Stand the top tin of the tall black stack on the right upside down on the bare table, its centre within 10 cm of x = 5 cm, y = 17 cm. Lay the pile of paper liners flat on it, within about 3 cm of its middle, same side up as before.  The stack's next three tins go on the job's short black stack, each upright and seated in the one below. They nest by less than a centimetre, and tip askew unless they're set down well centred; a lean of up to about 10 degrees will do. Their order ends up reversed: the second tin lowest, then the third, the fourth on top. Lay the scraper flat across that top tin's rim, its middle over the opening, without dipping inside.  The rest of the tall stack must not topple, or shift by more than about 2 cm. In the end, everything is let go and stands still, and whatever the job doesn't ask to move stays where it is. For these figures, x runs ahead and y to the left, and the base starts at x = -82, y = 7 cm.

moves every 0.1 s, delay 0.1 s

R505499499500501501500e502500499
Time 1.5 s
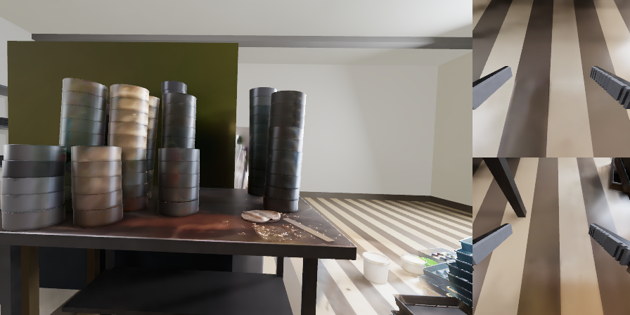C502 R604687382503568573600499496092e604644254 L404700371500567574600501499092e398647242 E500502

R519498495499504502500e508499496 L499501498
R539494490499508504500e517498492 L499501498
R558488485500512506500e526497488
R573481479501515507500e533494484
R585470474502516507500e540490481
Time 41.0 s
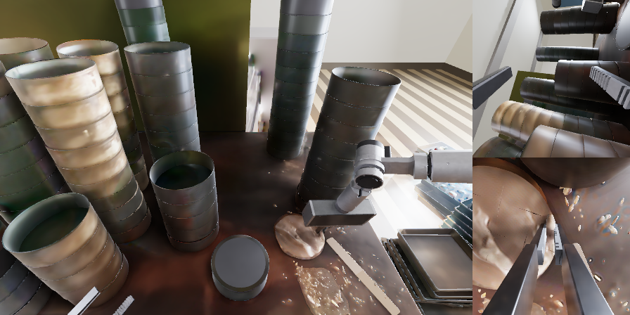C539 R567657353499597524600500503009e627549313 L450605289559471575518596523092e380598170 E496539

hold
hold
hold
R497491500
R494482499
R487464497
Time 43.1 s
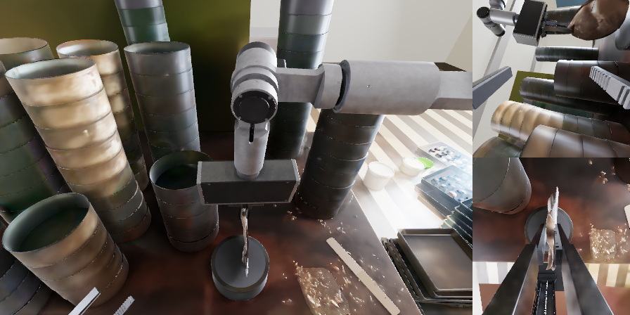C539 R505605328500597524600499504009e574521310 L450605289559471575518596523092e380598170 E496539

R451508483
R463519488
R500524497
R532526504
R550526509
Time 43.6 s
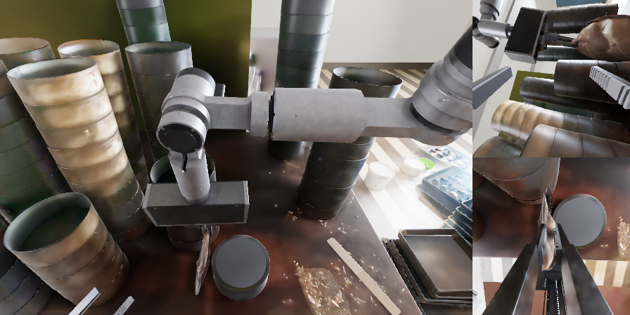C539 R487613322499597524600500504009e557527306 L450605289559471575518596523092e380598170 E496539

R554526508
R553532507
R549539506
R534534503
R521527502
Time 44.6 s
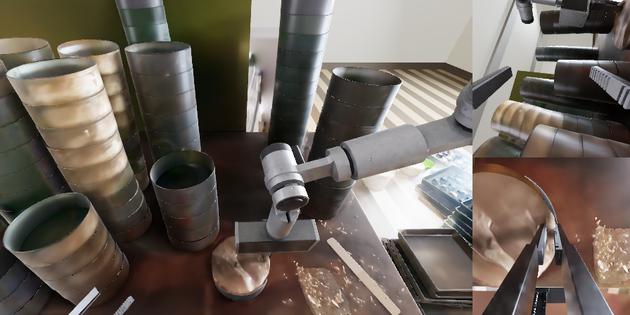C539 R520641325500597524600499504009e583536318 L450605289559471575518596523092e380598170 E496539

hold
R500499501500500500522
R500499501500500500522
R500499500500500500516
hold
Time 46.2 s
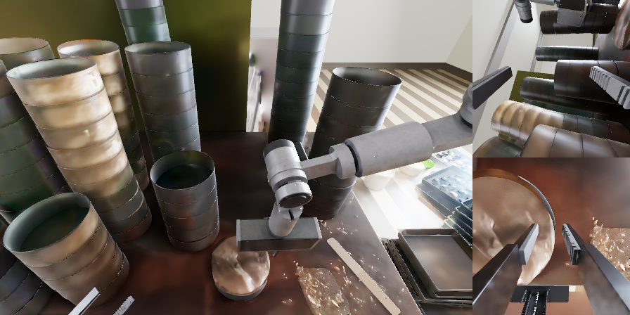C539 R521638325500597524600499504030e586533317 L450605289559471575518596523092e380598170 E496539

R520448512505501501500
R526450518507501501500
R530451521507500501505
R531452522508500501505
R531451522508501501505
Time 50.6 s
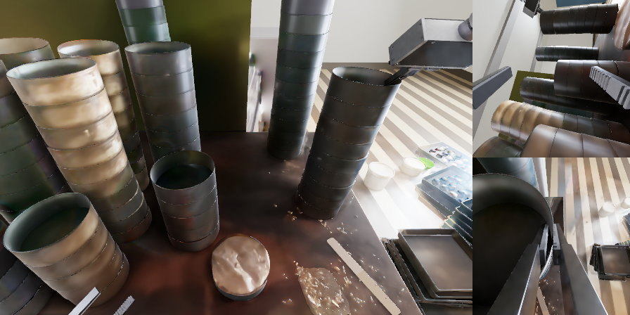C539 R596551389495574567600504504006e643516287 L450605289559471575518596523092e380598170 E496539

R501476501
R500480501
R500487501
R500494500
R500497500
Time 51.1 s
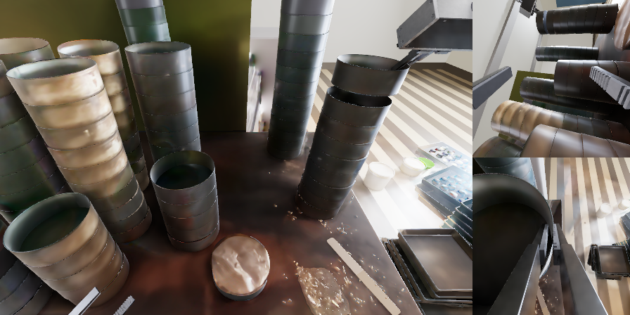C539 R597544390495574567600503503006e641513288 L450605289559471575518596523092e380598170 E496539

hold
hold
R491499497501499500494
R482499495501498499494
R464499490501496499494
R449499486501494499494
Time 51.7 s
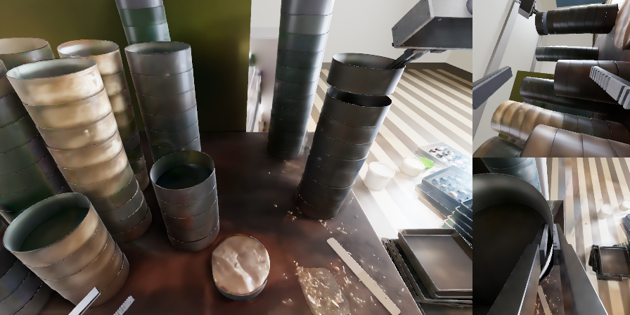C539 R591543389495573568600503505006e638512288 L450605289559471575518596523092e380598170 E496539

R441498483501493498494
R439498483502493498494
R439503483502492499494
R439507483501492499494
R440514483500492498494
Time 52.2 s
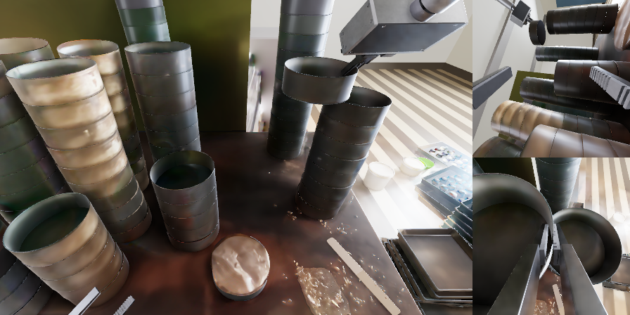C539 R563543382488572569599501516006e629507292 L450605289559471575518596523092e380598170 E496539

R441519483500492498494
R444526483500492498494
R446530484500492498494
R449535485500492498494
R451538485500492498494
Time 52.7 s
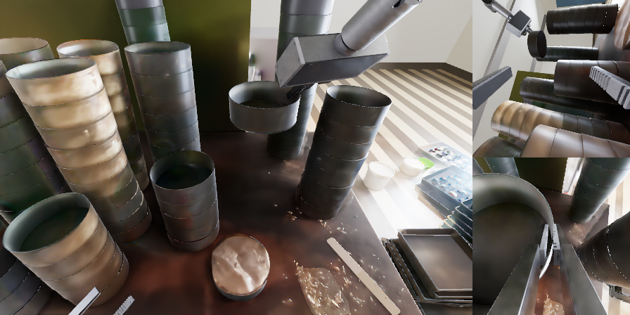C539 R529555373479572566595498532006e611507300 L450605289559471575518596523092e380598170 E496539

R451538486499492498494
R450537487499492498494
R452532489499494499494
R454527492500496499494
R458520496500497499494
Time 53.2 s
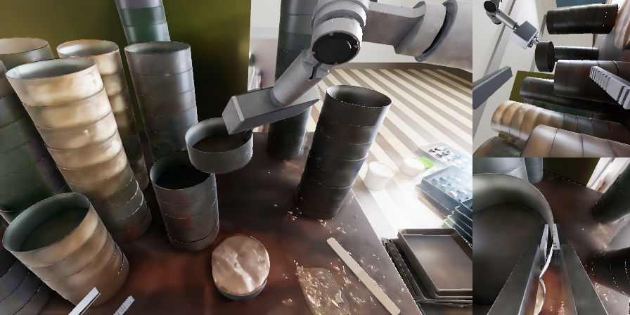C539 R506573368474574562590496543006e596512307 L450605289559471575518596523092e380598170 E496539

R460515498
R463512501
R463511501
R474507501
R483504500
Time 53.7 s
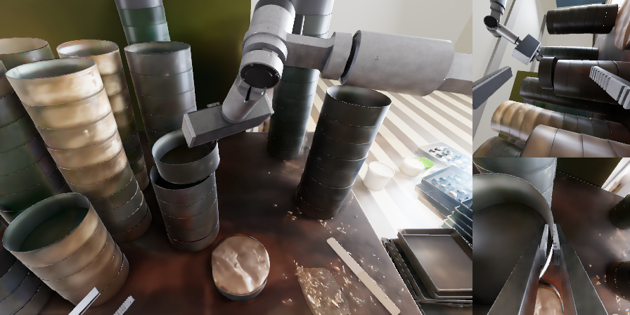C539 R486581369473574562589495545006e576518309 L450605289559471575518596523092e380598170 E496539

R492501500
hold
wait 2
R501501501
R501503501
R500506501
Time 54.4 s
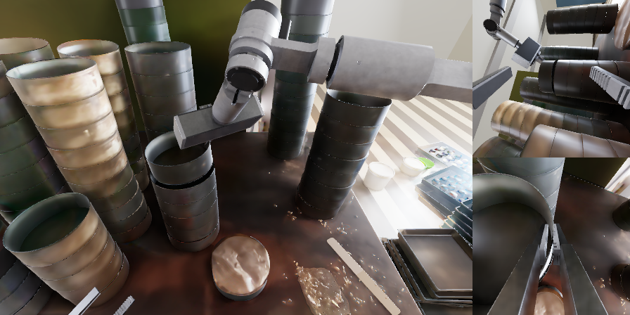C539 R481582369473574561589495545006e572519309 L450605289559471575518596523092e380598170 E496539

R500508502
R500507502
R500504501
R499502500
R498501499
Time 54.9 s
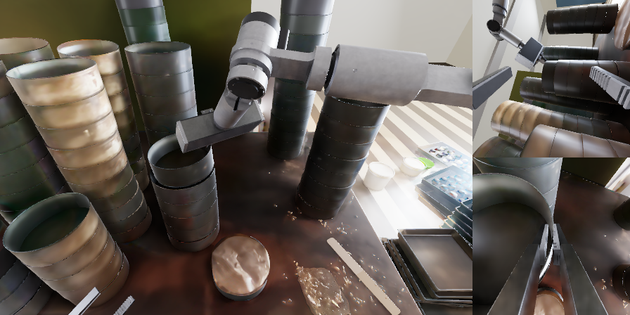C539 R482586370473574562589495545006e572521310 L450605289559471575518596523092e380598170 E496539

R498502498
R497503498499500502494
R499505499498500503494
R501507500498500503494
R501505500
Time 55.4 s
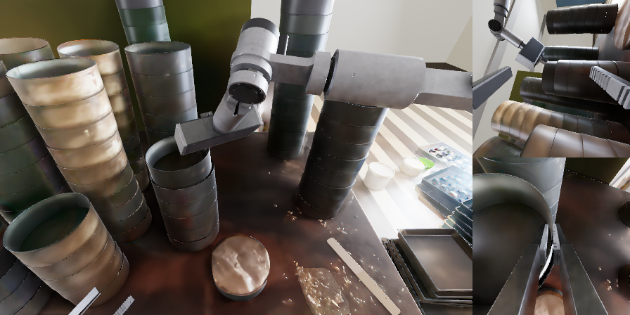C539 R481587369471574561589498545006e572522310 L450605289559471575518596523092e380598170 E496539

R500503500499500501494
hold
hold
R500500500500500500524
R500500500500500500524
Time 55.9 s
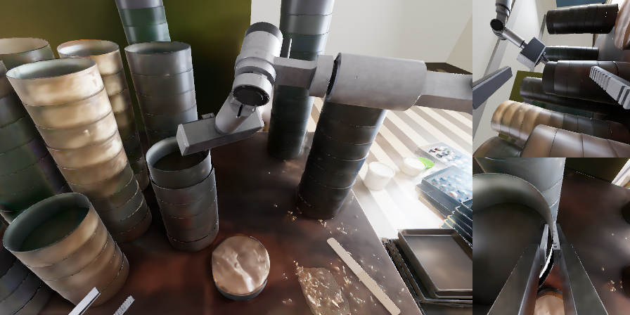C539 R481588369470574560589500545006e574523311 L450605289559471575518596523092e380598170 E496539

R500500500500500500517
hold
hold
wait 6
R502493497
R503486495
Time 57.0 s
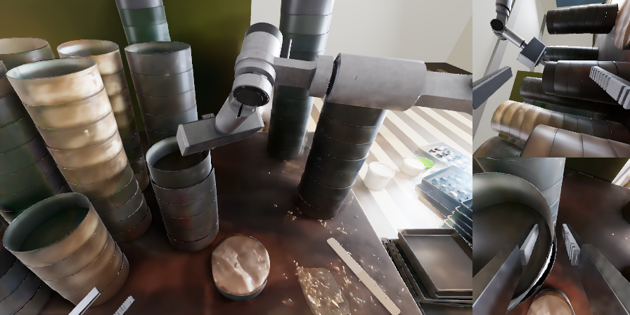C539 R481588369470574560589500545029e574522311 L450605289559471575518596523092e380598170 E496539

R509471491
R514459486
R531462491501505501500
R547470497501508501500
R555474502501509500508
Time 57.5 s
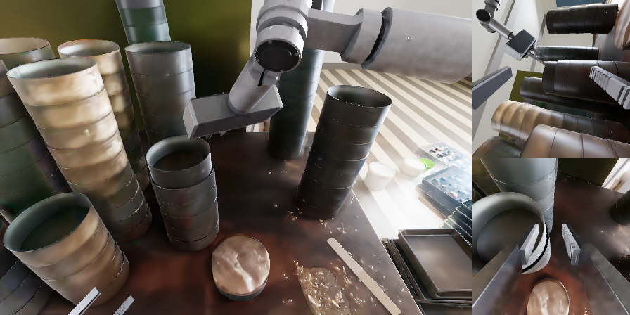C539 R490573364471574561591501541029e582513307 L450605289559471575518596523092e380598170 E496539

R555476502501509500508
R555477502501509500507
R555477502501510500500
R555477502502510500505
R555477502502509500500
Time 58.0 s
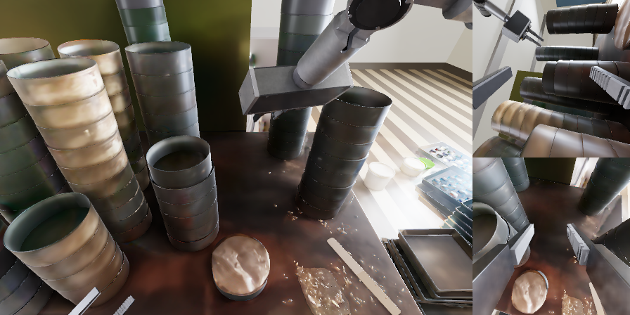C539 R519561364482573566597500525041e602505301 L450605289559471575518596523092e380598170 E496539

R555477502501509500506
R555477501501510500500
R552478501501509500505
R549479501501509500500
R534485501500506500500
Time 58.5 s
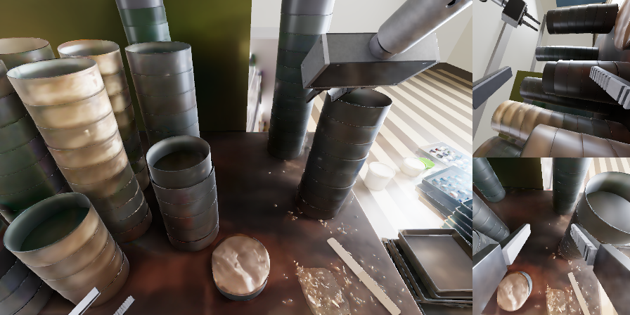C539 R548550363494571570600500508050e618501292 L450605289559471575518596523092e380598170 E496539

R521491501500504500500
R510496500
R503498500
hold
hold
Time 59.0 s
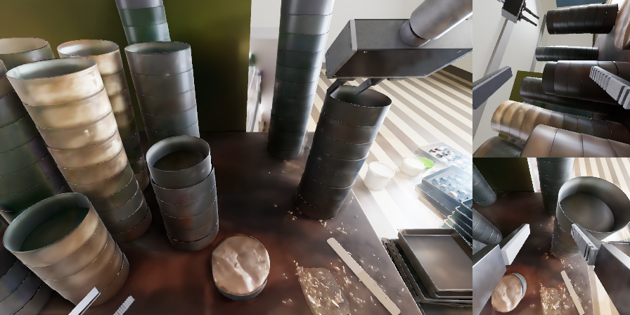C539 R555547363498571570600500503050e624501288 L450605289559471575518596523092e380598170 E496539

R507501504
R514502507
R530504516499500501500
R542507523498500502500
R551508527498501502493
R553508528499500502493
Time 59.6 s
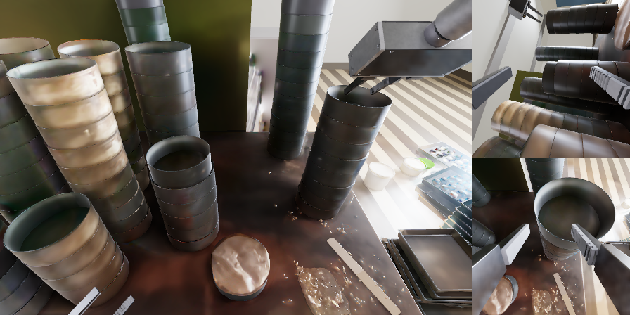C539 R570549370497572569600501504049e634506287 L450605289559471575518596523092e380598170 E496539

R554509528499500502492
R554510528498501502494
R537516525498501502495
R522523521
R508525516
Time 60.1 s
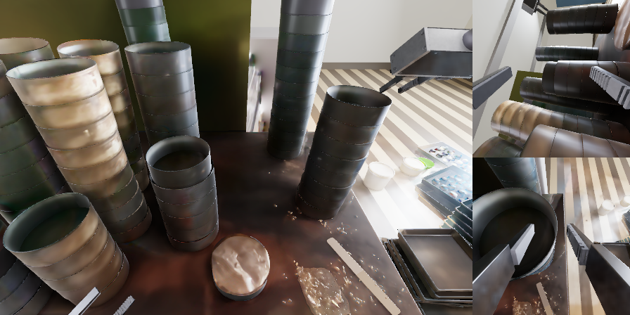C539 R594555383495574568600504503039e646517284 L450605289559471575518596523092e380598170 E496539

R502524513
R499517509
R499510505
R500504502500500500462
R500501501500500500462
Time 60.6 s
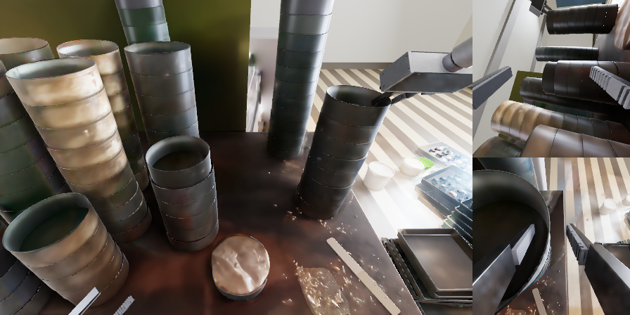C539 R596565388495574567600504503033e647521286 L450605289559471575518596523092e380598170 E496539

R500499500500500500472
R500499500500500500485
R500500500500500500494
R500500500500500500494
R500499500500500500494
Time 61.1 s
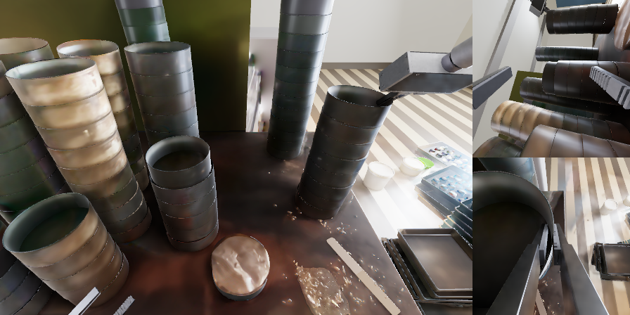C539 R595564389495574567600504504007e647521287 L450605289559471575518596523092e380598170 E496539

R501495501
R501492501
R500484500
R501477501
R500480501
R499486500
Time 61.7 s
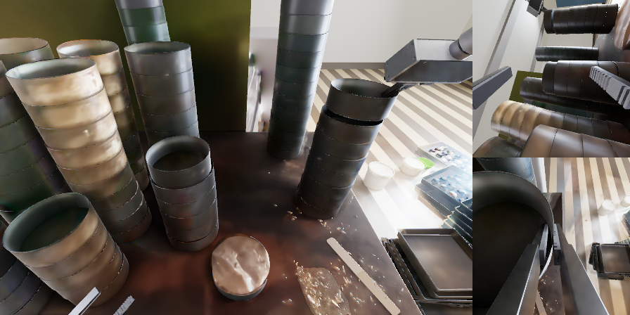C539 R596559389496574567600503504007e646519287 L450605289559471575518596523092e380598170 E496539

R499493500
R500498500
hold
hold
R491499498
R483500496500498500494
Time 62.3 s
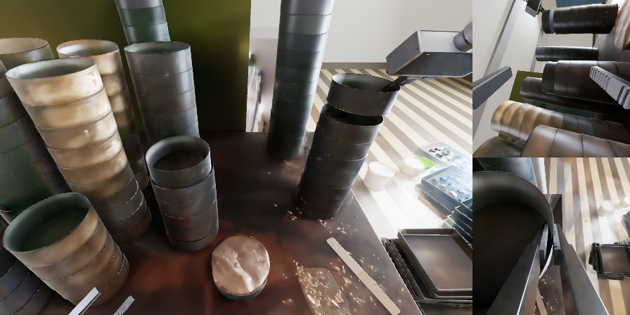C539 R596556389496574567600503503007e644517287 L450605289559471575518596523092e380598170 E496539

R465500491500495500494
R451501487500493500494
R442501485501492499494
R441501485501492499494
R439501484500491499494
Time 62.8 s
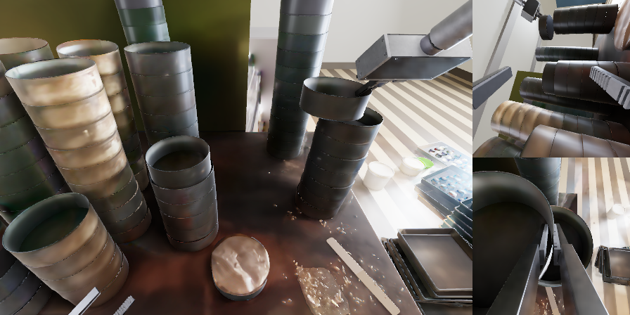C539 R573557384489574566599503513007e637514292 L450605289559471575518596523092e380598170 E496539

R439501484500492500494
R439502484500492500494
R440502484500492499494
R440502484501492499494
R439501484501491500494
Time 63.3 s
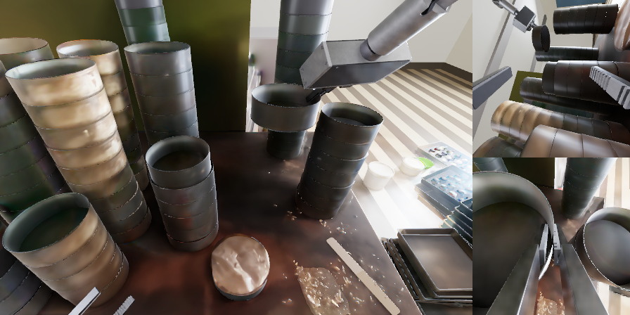C539 R541557376480574564596501528007e621510299 L450605289559471575518596523092e380598170 E496539

R439501483500491500494
R440502483500492500494
R439505485500493499494
R439508487500494499494
R449512491500495500494
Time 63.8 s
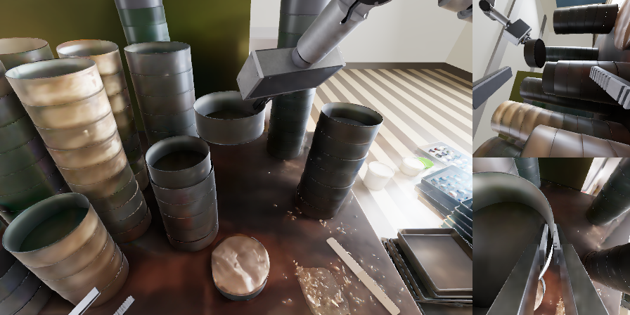C539 R509559370471574561591501541007e600509304 L450605289559471575518596523092e380598170 E496539

R459513495500497500494
R465515500
R465518500
R468519501
R469519502
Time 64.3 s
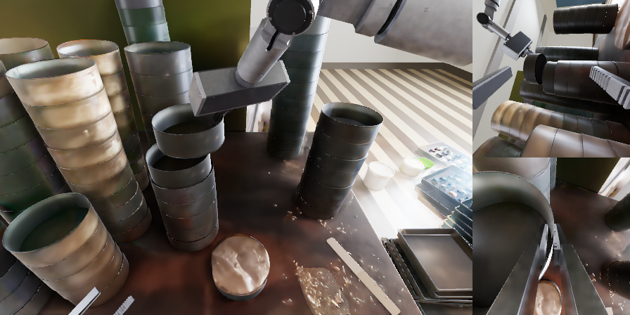C539 R488566369469574560589501545007e581512307 L450605289559471575518596523092e380598170 E496539

R478514502
R486509500
R493504500
R498501500
hold
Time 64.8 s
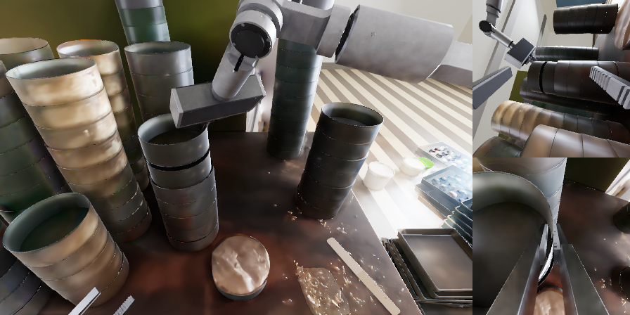C539 R480572370469574560589500545007e573516307 L450605289559471575518596523092e380598170 E496539

hold
R500501500
R500503500
R501506500
R501509500
R501509500
R500508500
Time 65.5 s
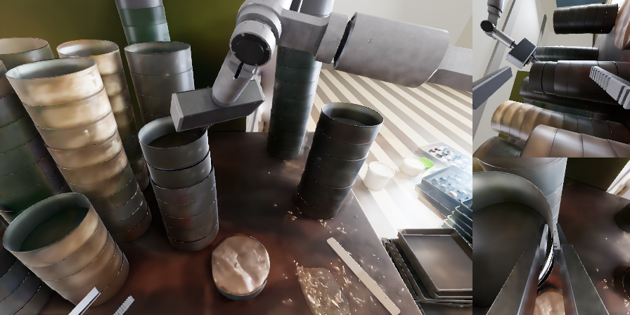C539 R480575370469574560589501545007e573517308 L450605289559471575518596523092e380598170 E496539

R500506500
R500504500
hold
hold
R500500500500499500524
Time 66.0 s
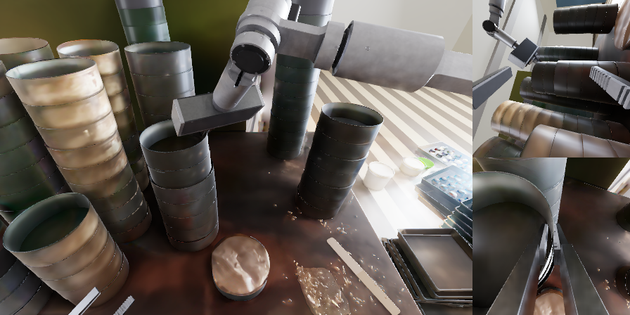C539 R480577370469573560589501545007e573518308 L450605289559471575518596523092e380598170 E496539

R500500500500499500524
R500500500500500500517
hold
hold
hold
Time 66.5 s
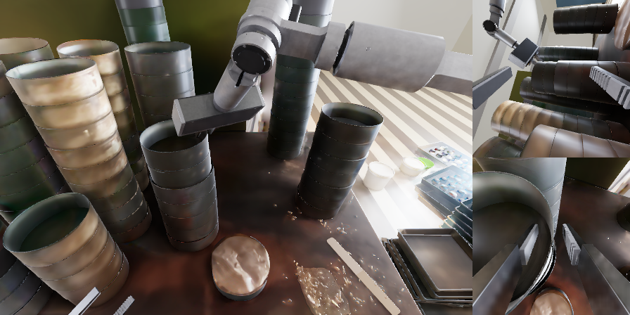C539 R480577370469573560589502545029e574517308 L450605289559471575518596523092e380598170 E496539

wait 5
R502491497
R504483494
R513469488
R521459483
R540470486
R556487490
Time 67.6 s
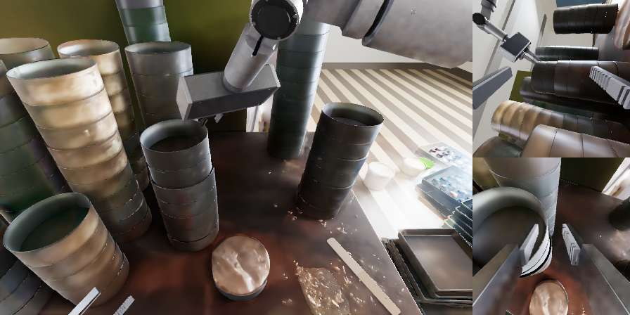C539 R487565364468573560589501545029e581511305 L450605289559471575518596523092e380598170 E496539

R564494494500502500500
R564493495
R563494497501506500505
R564495500501510500505
R563495503501514500510
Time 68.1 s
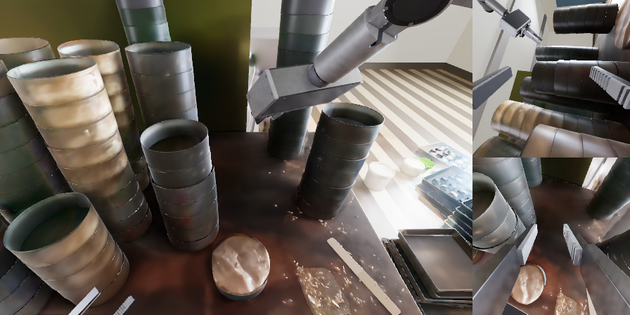C539 R519561360472573562592501540033e610506300 L450605289559471575518596523092e380598170 E496539

R564496506502518500508
R561496507502519500511
R559496508502519500507
R542497505501514500506
R526498503501509500500
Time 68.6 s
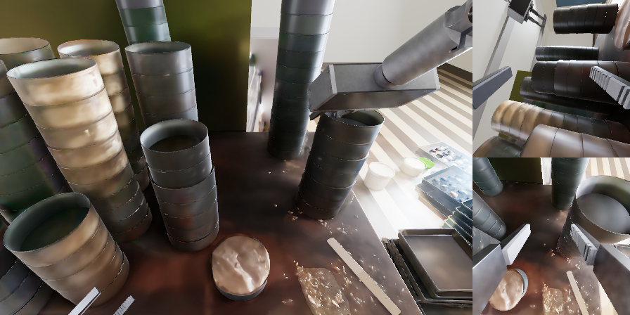C539 R551560362493572569600500509050e623503292 L450605289559471575518596523092e380598170 E496539

R512499502501504500500
R503500501
hold
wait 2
R507500504
R514501507
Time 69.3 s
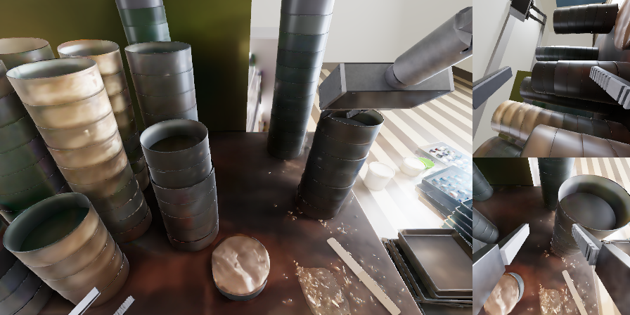C539 R556560362497571570600500503051e626504290 L450605289559471575518596523092e380598170 E496539

R529503516498500500495
R542505524498500501495
R550507528498501502494
R552507528498501501495
R553508529498501501493
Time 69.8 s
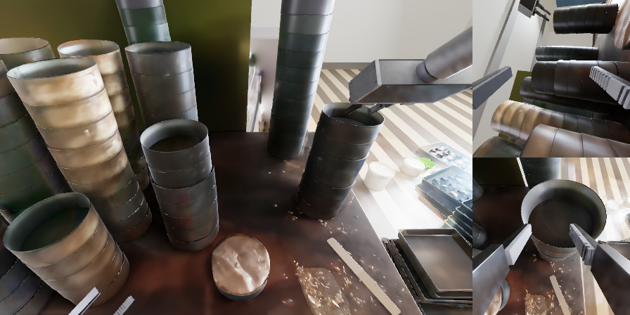C539 R575562372497573569600501504045e639511287 L450605289559471575518596523092e380598170 E496539

R553508529498501502495
R537515525
R522522521
R508525516
R502524512
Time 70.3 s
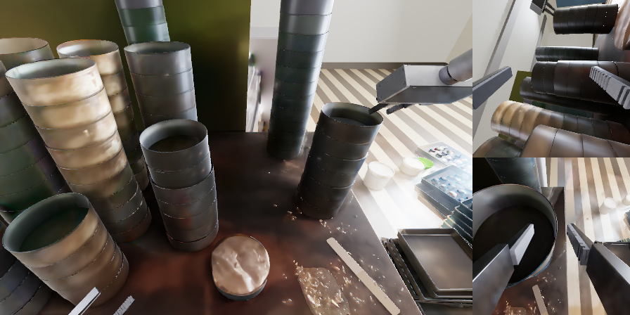C539 R594570385496574567600503503040e648521285 L450605289559471575518596523092e380598170 E496539

R499517508
R499511505
R499504502499500500460
R500501500499500500460
R500500500500500500470
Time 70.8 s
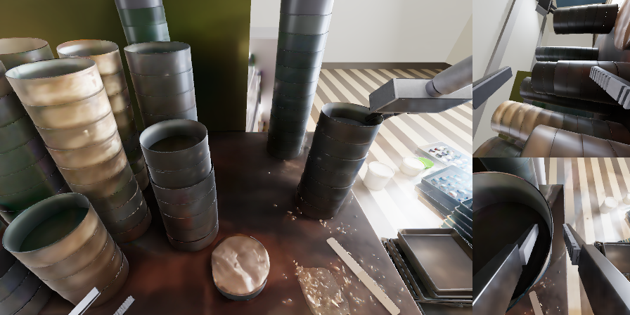C539 R595576388496574567600502503023e648523287 L450605289559471575518596523092e380598170 E496539

R500500500500500500483
R500499500500500500494
R500499500500500500494
R500500500500500500494
R500496501
R500491501
R500483501
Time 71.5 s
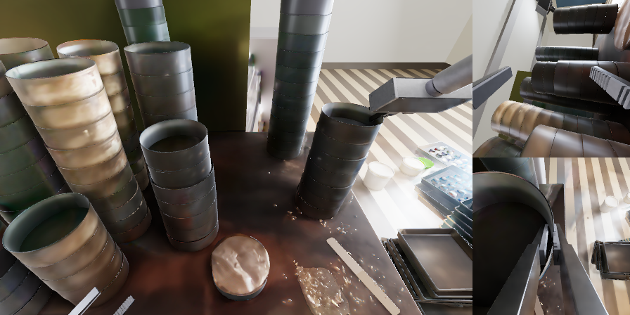C539 R595576388496575566600503503006e648523287 L450605289559471575518596523092e380598170 E496539

R500476501
R500480501
R500487501
R500494500
R500497500
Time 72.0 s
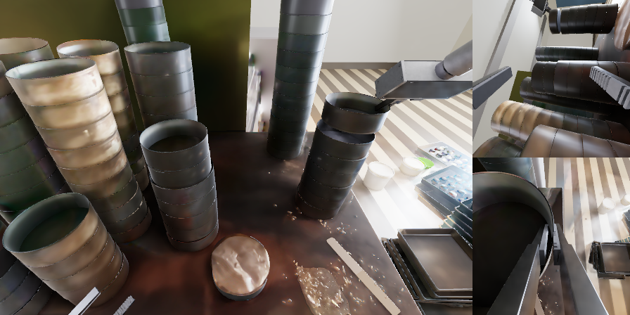C539 R595568388497575566600501503006e647521287 L450605289559471575518596523092e380598170 E496539

hold
hold
R492498498500499500494
R485497496500498500494
R467495492500495500494
R454493488501494500494
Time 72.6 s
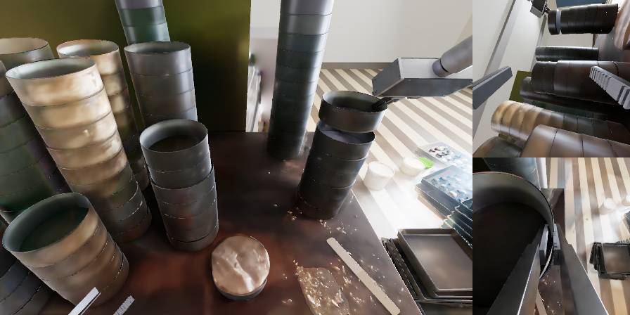C539 R591567387495575566600502505006e644519288 L450605289559471575518596523092e380598170 E496539

R445491485501493500494
R443490485500492500494
R442490485500492500494
R442491484500492500494
R442491484501492500494
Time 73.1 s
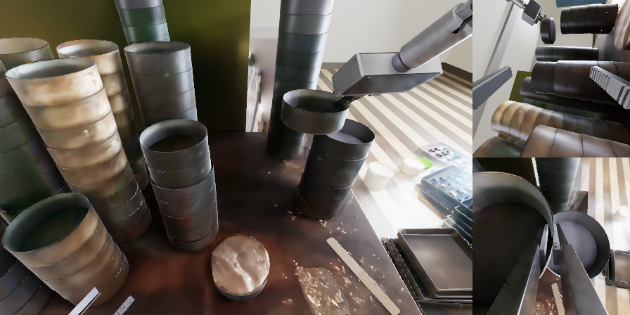C539 R562563381486574565598502519006e632514295 L450605289559471575518596523092e380598170 E496539

R443491485501492500494
R442491485500492500494
R442491484500492500494
R442491484500492500494
R442491484500492500494
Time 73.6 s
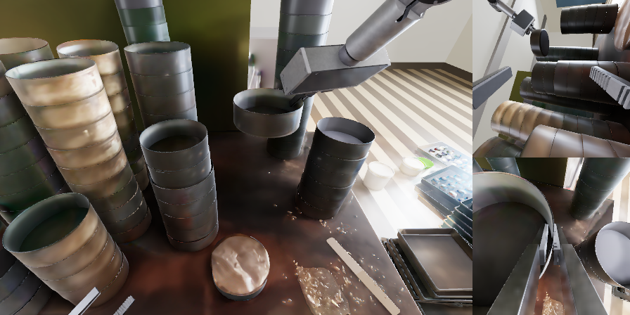C539 R531558374477574563594501533006e615509301 L450605289559471575518596523092e380598170 E496539

R441493485501493500494
R441494486501493500494
R448497490500494500494
R455501493500496500494
R459504497
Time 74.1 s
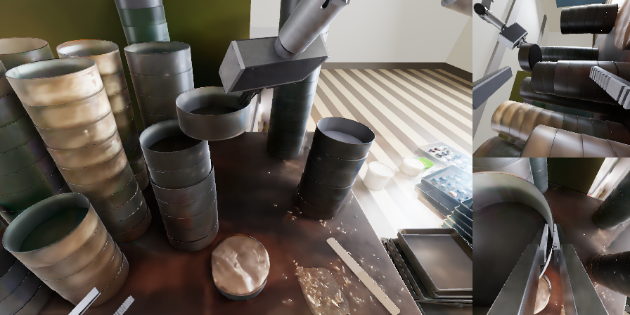C539 R502555368469573561590501544006e593507304 L450605289559471575518596523092e380598170 E496539

R461506500
R464508501
R467508502
R476506502
R485504500
